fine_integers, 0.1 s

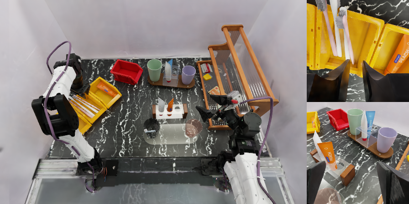R 245 -214 227, 80 60 5, 60 -80 -1, 90. L 360 405 126, 14 35 -92, 92 -38 0, 18. Camera -123 11 849, 51 2 -86, 0 -100 -2
24534,-21355,22661,-17965,-5929,-18902,8981,36044,40451,12636,-23990,-16000,-4721,1815

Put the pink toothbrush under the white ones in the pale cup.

24532,-21348,22653,-17971,-5945,-18914,8997,35417,41526,12525,-23662,-16033,-3906,1724
